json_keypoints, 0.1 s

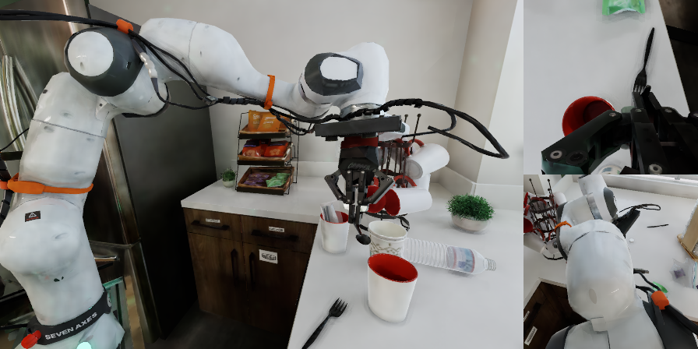R 499 -356 221, -32 -19 -93, -30 95 -9, 9. Camera 130 -565 426, 56 79 -27, 81 -59 -5
{"arm": {"points": [537.5, -333.4, 332.4, 503.5, -369.8, 222.3, 495.0, -342.6, 219.6]}}

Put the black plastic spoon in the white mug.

{"arm": {"points": [574.0, -357.7, 340.6, 531.2, -402.2, 237.2, 521.2, -384.8, 235.8]}}
